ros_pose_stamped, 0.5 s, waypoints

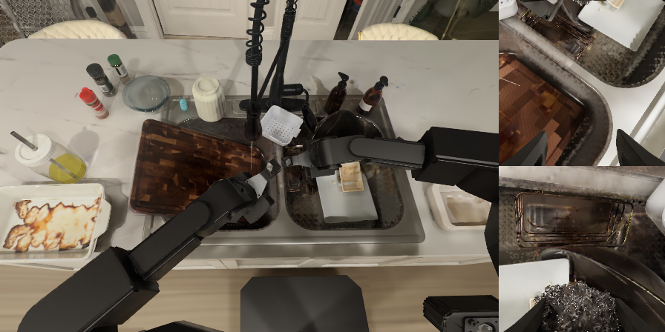R 478 74 257, 34 2 -94, 93 12 34, 46. L 346 232 337, 35 -45 -82, -79 -62 0, 50. Camera 132 270 950, 43 -1 -90, -1 -100 1
right_pose: {position: {x: 0.4781, y: 0.0737, z: 0.2565}, orientation: {x: 0.651, y: 0.739, z: 0.123, w: 0.123}}
right_gripper: {position: 0.0464}
left_pose: {position: {x: 0.3457, y: 0.2324, z: 0.3367}, orientation: {x: 0.859, y: -0.417, z: 0.266, w: 0.132}}
left_gripper: {position: 0.0498}

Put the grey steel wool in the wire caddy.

right_pose: {position: {x: 0.4846, y: 0.1039, z: 0.2282}, orientation: {x: 0.643, y: 0.743, z: 0.116, w: 0.148}}
right_gripper: {position: 0.0419}
left_pose: {position: {x: 0.3457, y: 0.2322, z: 0.3366}, orientation: {x: 0.859, y: -0.418, z: 0.266, w: 0.132}}
